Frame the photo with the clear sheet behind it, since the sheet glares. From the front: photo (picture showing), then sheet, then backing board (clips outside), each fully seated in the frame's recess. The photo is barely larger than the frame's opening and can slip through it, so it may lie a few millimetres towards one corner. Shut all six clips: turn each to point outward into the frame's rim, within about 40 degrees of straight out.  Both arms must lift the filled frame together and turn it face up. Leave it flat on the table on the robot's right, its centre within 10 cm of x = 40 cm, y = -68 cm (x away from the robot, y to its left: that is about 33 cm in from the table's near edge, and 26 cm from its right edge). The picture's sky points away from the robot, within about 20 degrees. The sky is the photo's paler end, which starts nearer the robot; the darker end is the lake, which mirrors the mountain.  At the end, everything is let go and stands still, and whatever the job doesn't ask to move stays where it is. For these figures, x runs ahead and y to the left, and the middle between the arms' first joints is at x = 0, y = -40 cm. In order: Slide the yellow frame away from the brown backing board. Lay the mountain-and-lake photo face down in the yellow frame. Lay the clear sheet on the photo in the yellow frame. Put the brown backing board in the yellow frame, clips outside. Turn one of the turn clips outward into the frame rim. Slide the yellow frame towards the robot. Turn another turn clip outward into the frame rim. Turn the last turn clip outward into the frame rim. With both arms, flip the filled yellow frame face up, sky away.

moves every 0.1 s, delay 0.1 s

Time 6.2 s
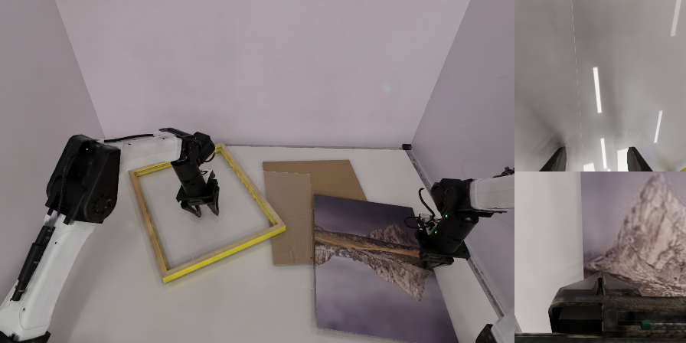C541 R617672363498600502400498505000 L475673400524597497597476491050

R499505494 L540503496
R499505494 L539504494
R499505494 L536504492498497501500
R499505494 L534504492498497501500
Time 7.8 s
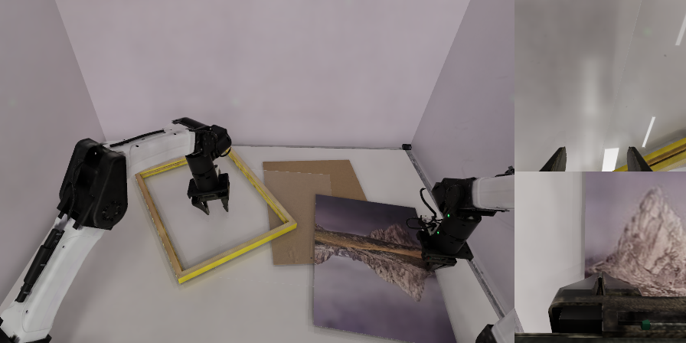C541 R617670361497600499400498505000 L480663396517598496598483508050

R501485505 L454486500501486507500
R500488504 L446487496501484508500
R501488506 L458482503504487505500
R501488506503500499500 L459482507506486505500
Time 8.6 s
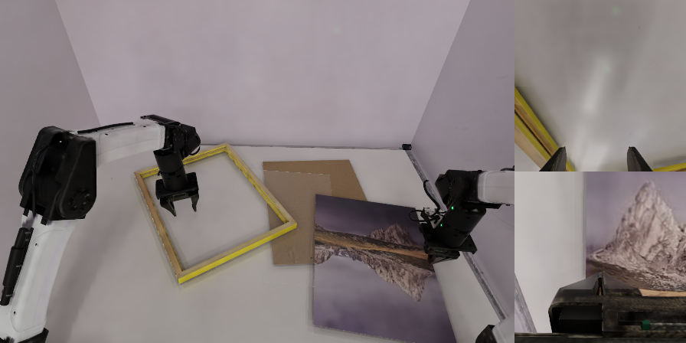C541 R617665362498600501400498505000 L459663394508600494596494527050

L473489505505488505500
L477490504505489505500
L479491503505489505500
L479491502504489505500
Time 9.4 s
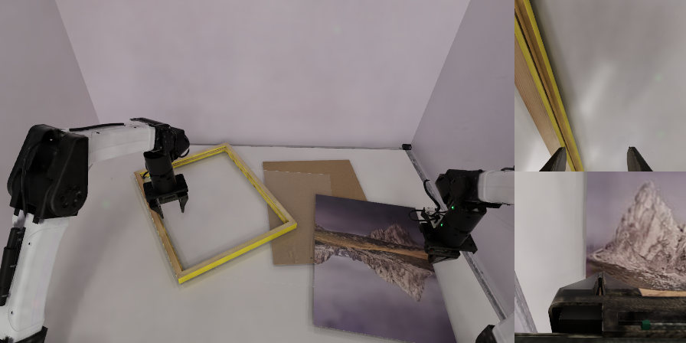C541 R617665362498600501400498505000 L449665394502600495591500541050

L484489501504492504500
L486488502505494503500
L487487502505495503500
L488487502505495503500
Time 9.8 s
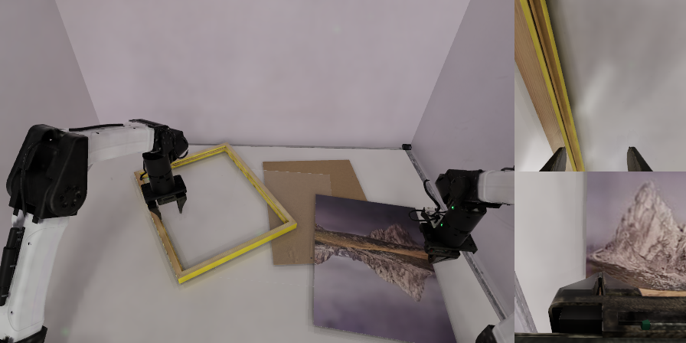C541 R617665362498600501400498505000 L448666393501600495590502544050

L488486503505495503500
L490487503504496502500
L493491503503497501500
L496498501
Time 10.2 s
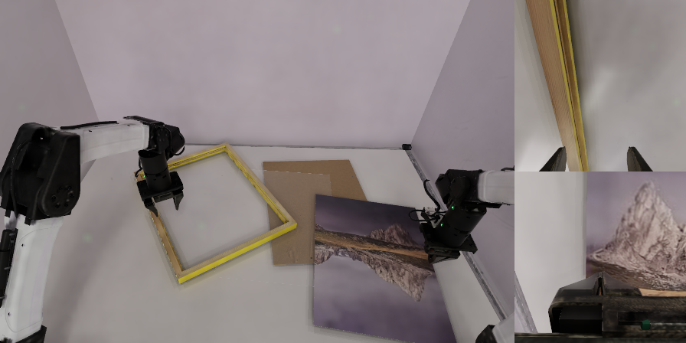C541 R617665362498600501400498505000 L446662394499600499588501547050

L499504499
L500505498
L501504499
L501504499
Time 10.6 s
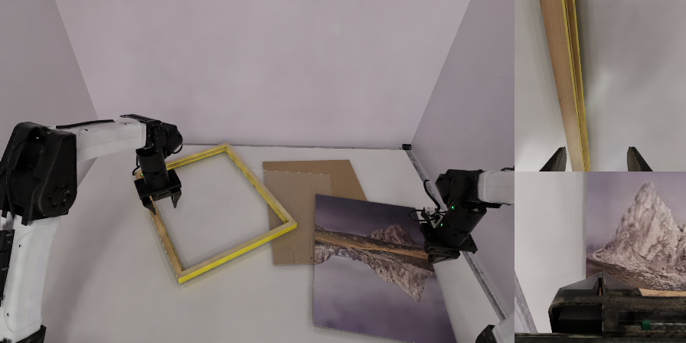C541 R617665362498600501400498505000 L444661394499600500588501548050

L495506499499499500500
L489508499499498501500
L484512499499497501494
L481512501499497501494
L483513503
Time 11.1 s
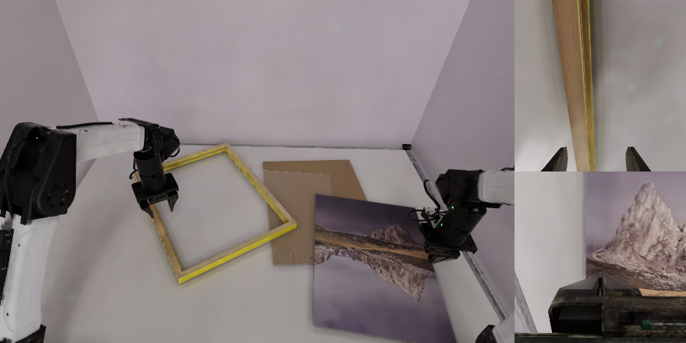C541 R617665362498600501400498505000 L441665393498600498587503550046

L487514504
L492518503
L495520503
L498515503501503499460
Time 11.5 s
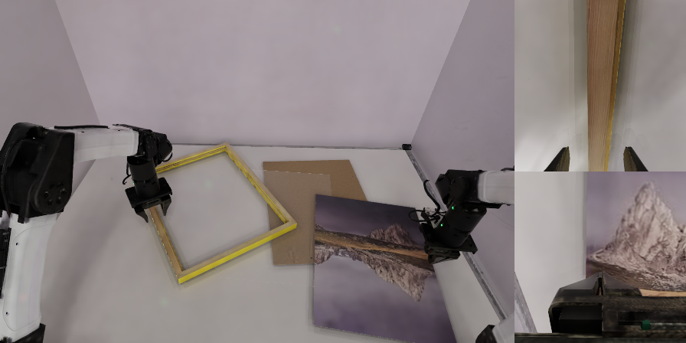C541 R617665362498600501400498505000 L437669393497600497585504553045

L499511503501503500460
L499508502500503500472
L499507501500502500485
L499507501500502500485
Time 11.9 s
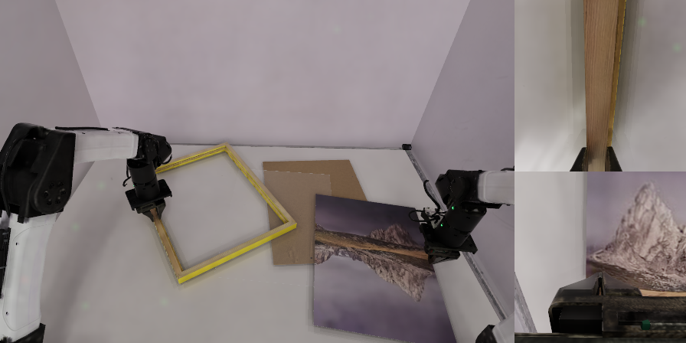C541 R617665362498600501400498505000 L437670393498600498585503553015

L499507502500502500485
L496501501
L492494500500501499490
L493484500501501498490
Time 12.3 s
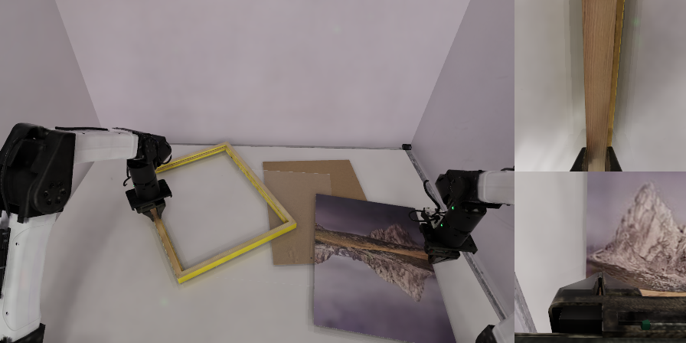C541 R617665362498600501400498505000 L437670394498600499586502551015

L494474499501501496490
L496475498501500497490
L500476498501500497490
L504478500502500497490
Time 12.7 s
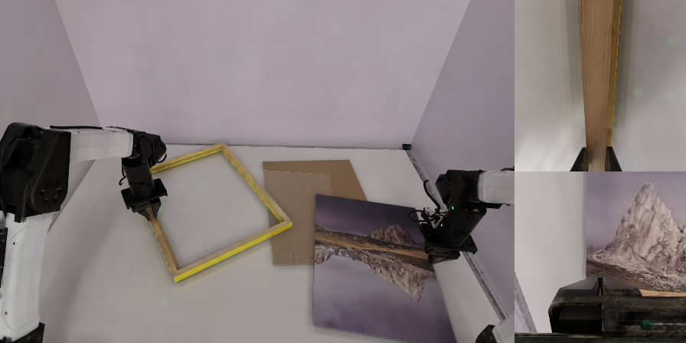C541 R617665362498600501400498505000 L434670394498600498586502551015

L505479500502500497490
L505479501502501497490
L505479501503500497490
L505480502503500497490
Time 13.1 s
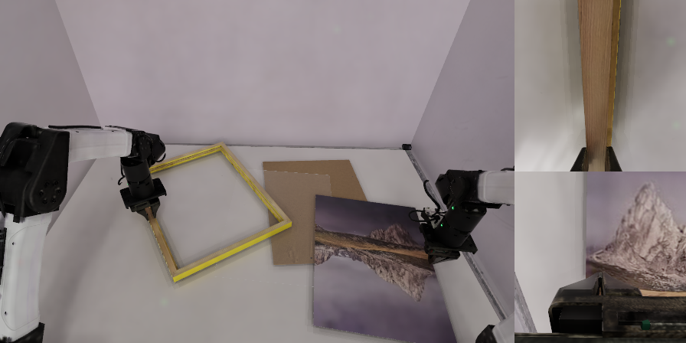C541 R617665362498600501400498505000 L433669393498600498586503551015

L505484504503500497490
L506490506503500497490
L506495507502501497490
L505498506502500497490
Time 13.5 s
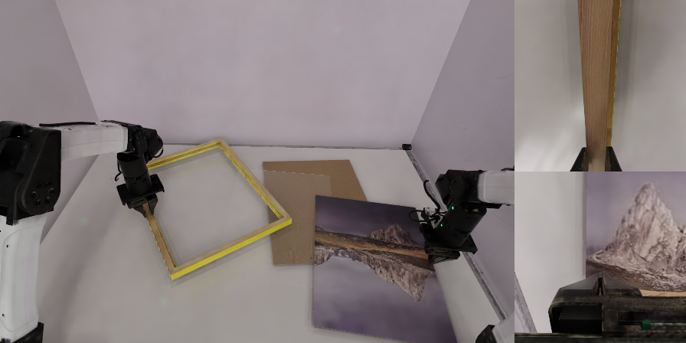C541 R617665362498600501400498505000 L433664393498600499586502551015

L505500505
L503502503
L502502503
L501502503
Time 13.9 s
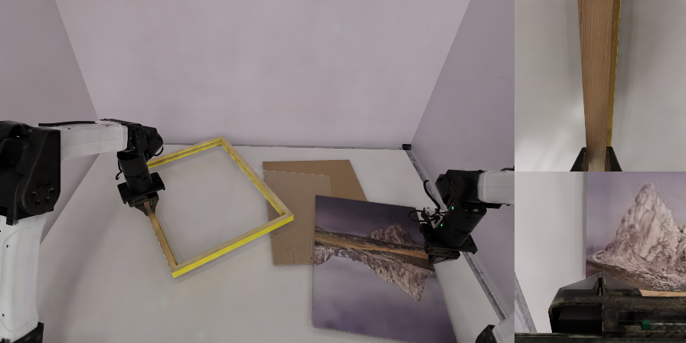C541 R617665362498600501400498505000 L434664393500600500586500551015

L501502502
L500502501
hold
hold
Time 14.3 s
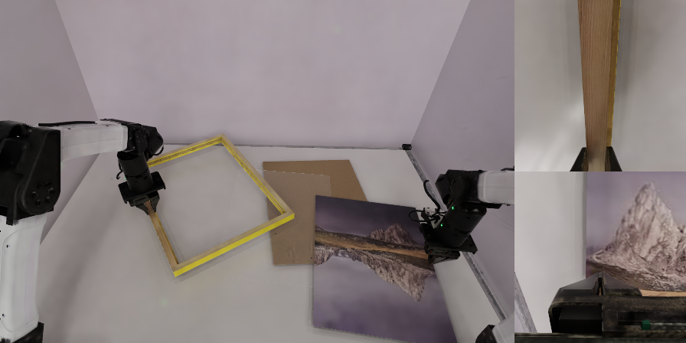C541 R617665362498600501400498505000 L435664394501600501586498551015

L499502499
L499502498
L499502498
L494502493499492501490
L488502488499484501490
L484502484499476501490
L481499483499471501490
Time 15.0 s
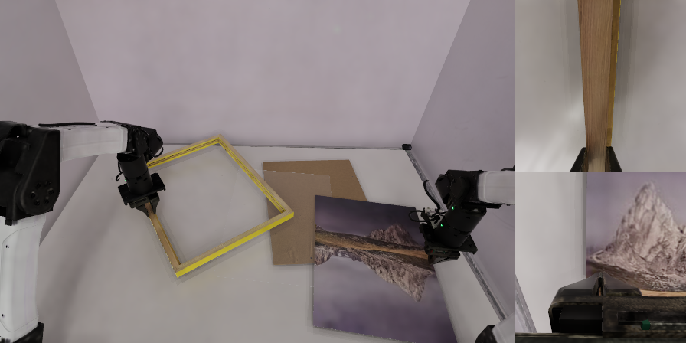C541 R617665362498600501400498505000 L434665393501600500583499556015

L482495489501468501490
L484495493502467501490
L487497494502467501490
L488499494501467501490
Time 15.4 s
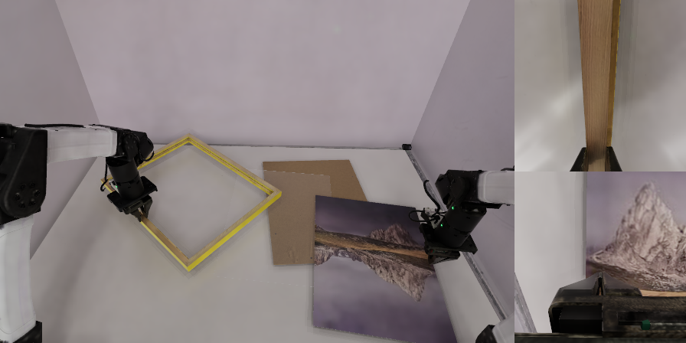C541 R617665362498600501400498505000 L430664388501600500566500575015

L488500496501467502490
L489500498501467502490
L489499501501467502490
L490499503501466502490
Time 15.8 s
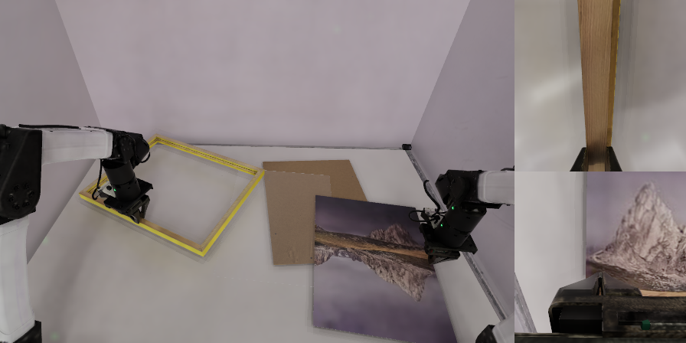C541 R617665362498600501400498505000 L428665386501600500542500591015

L490498506501466502490
L491499509501466503490
L492506511500472503490
L493513513499477503490
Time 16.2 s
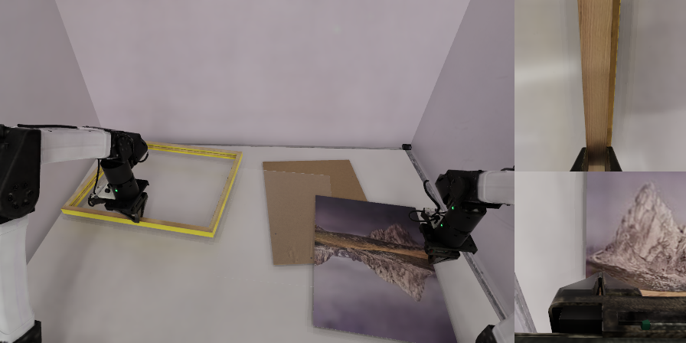C541 R617665362498600501400498505000 L427664386502600500515500599015

L493524510497484504490
L493534506495489504490
L493530502495493504490
L493520502497496504490
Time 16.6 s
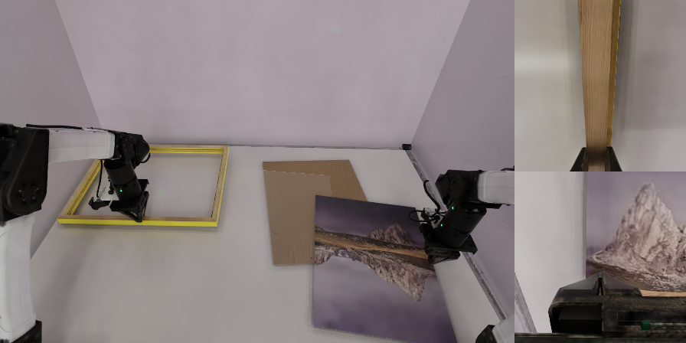C541 R617665362498600501400498505000 L428669388502600499502501600015

L493511503499497504515
L493509502498497504516
L493509501498497504514
L492509497496497504500
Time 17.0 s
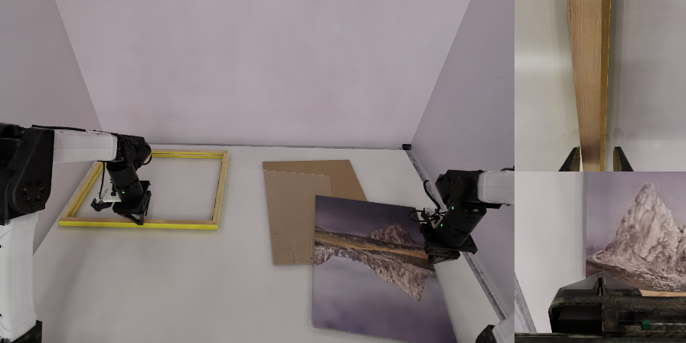C541 R617665362498600501400498505000 L428670390502600501501499600029

L491512493495497504500
L491511493495498504500
L493508494496499504500
L496501495498500503511
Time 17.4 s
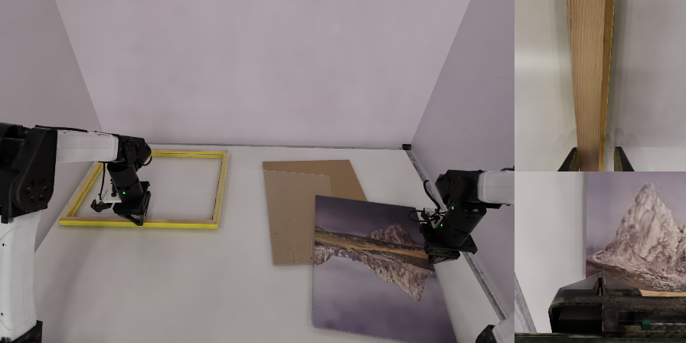C541 R617665362498600501400498505000 L427672390501600499498501600029

L498496496499500502511
L500486497499500501507
L501477497
L501462498
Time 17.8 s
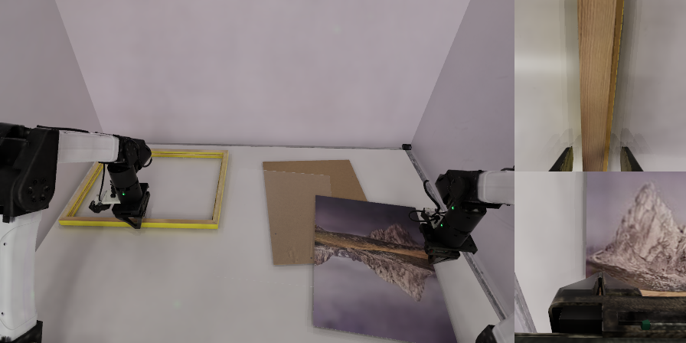C541 R617665362498600501400498505000 L425672390498600498497502600039

L501451497
L501457496
L501466494
L500477492
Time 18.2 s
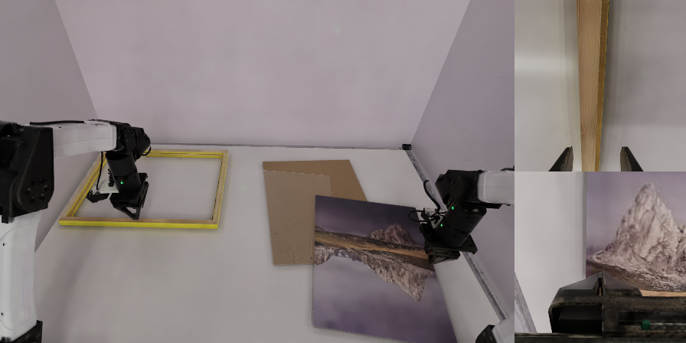C541 R617665362498600501400498505000 L426664391498600497497503600039

L501484493
L501485496
L502485497
L502486498
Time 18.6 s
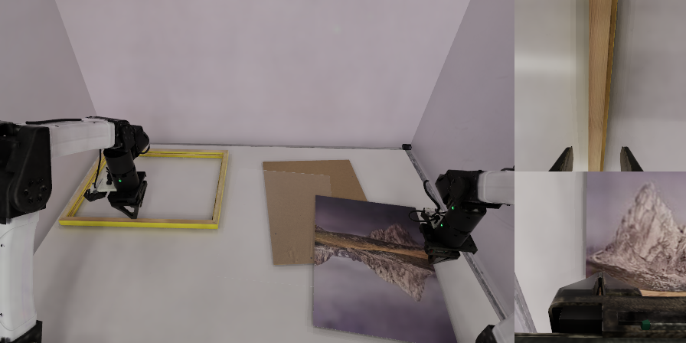C541 R617665362498600501400498505000 L425662390498600495497505600039

L502489499
L502496499
L501502499
L501505499
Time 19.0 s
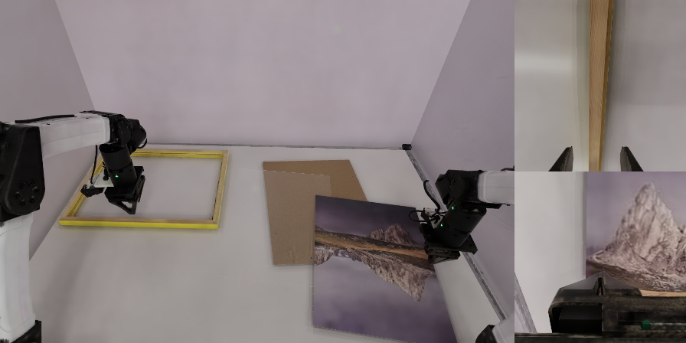C541 R617665362498600501400498505000 L425658390498600498497502600039

L501505499
R500499500 L505498499503507495500
R500498501 L508491499506512491500
R500497501 L516486497510517486500
R500496501 L522480499513520483500
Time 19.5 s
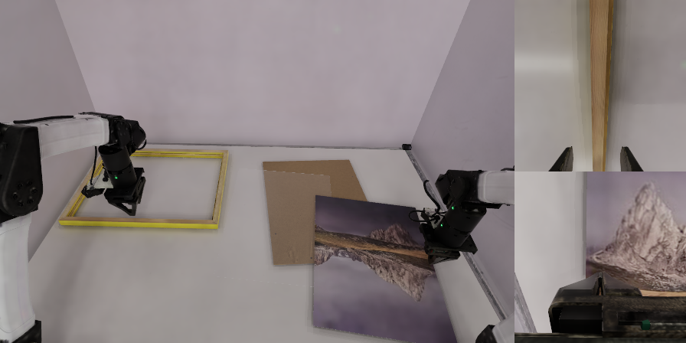C541 R617665362498600501400498505000 L426658389501600499502501600039

R500496502 L530480501515521482500
R500495502 L537483502515522482500
R499496502 L545489500515523482500
R499497503 L551491498515524482500
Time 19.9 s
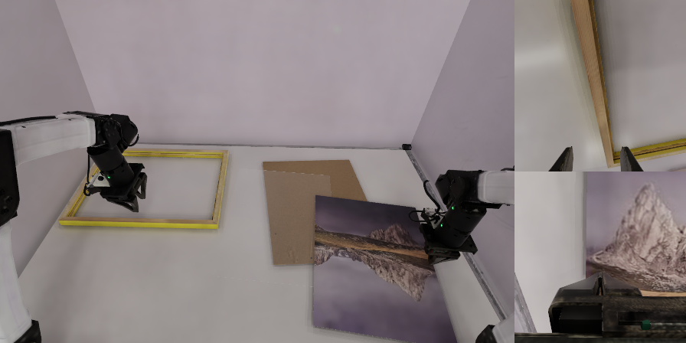C541 R617665362498600500400498505000 L432652388515598509517488598039

R499498503 L558491497515524482500
R499498503 L559490498515523482500
R499498503 L547491501513518485500
R499499503 L546493500512517485500
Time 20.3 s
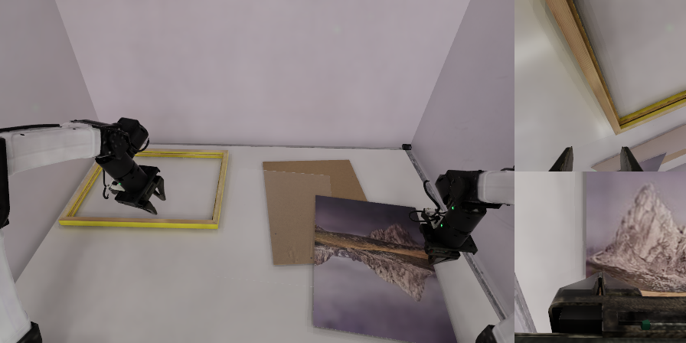C541 R617665362498600500400498506000 L445651386529595514532477592039

R499500503 L548493500513517485500
R499500503 L545494499512516486500
R499501503 L550493498513517486500
R499501503 L552492498513518485500
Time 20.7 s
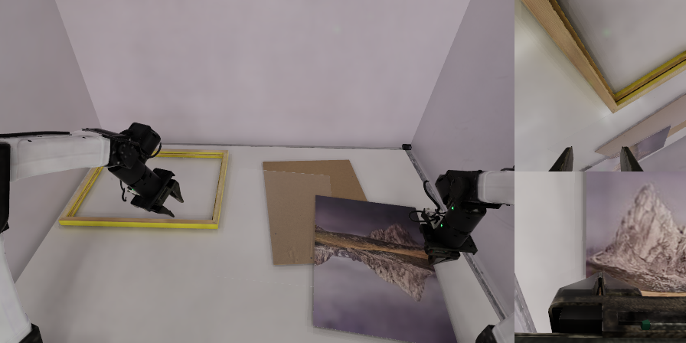C541 R617665361498600500400498506000 L459651385541590516543465583039

R499501503 L548492499513516485500
R499502503 L551493497513517485500
R498502503 L552495497513517485500
R498502503 L550496497512517486500
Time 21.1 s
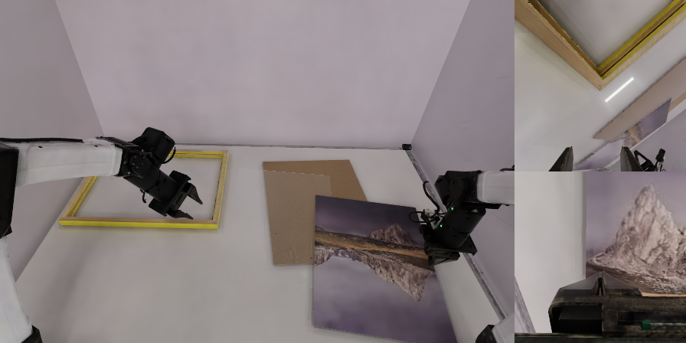C541 R617665361498600499400498506000 L472650383552584518549454574039

R498502503 L552499496512518485500
R499502503 L552504496511518485500
R499503502 L548509495510517487500
R499503502 L551511493510518487500
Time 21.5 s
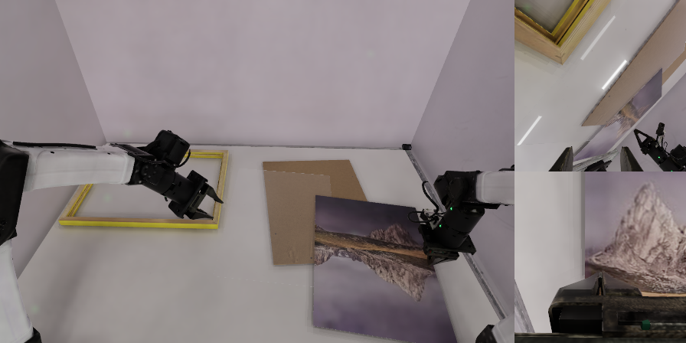C541 R617666362498600500400498506000 L486648382563576518553442561039

R499503502 L552509493511518486500
R499503501501499500500 L548508494511517486500
R499504501 L549508494511518485500
R498504500 L551506494513519485500
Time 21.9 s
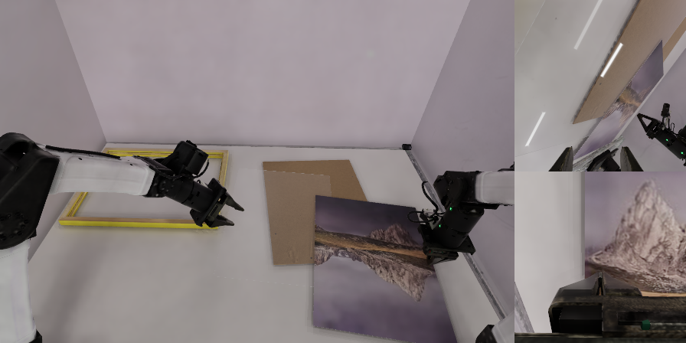C541 R617666362498600500400498506000 L499651380571569514556433550039

R499504500 L545504495512518486500
R498504500 L549502495513519484500
R499504500 L553497497515520482500
R498504500 L546493501515518483500
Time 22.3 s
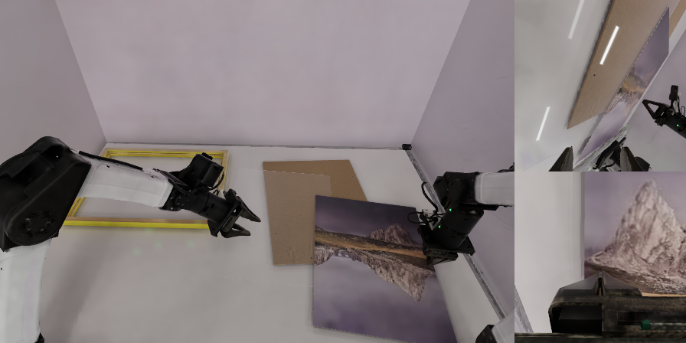C541 R617667362498600500400498506000 L510656377577563507557427538039

R499504500 L548496497515520482500
R498504500 L548498495516521481500
R498510500 L550500495517523479500
R499514500 L547503493517524479500
